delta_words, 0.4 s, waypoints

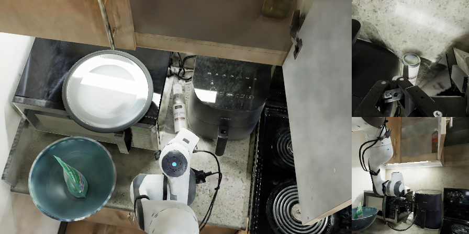R 2 1389 462, 2 90 43, -98 10 -18, 66. Camera 1532, 0 92 39, 100 0 0

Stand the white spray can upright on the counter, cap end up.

R right 8 down 33 away 48 tipaway 5 cw 3 open 1
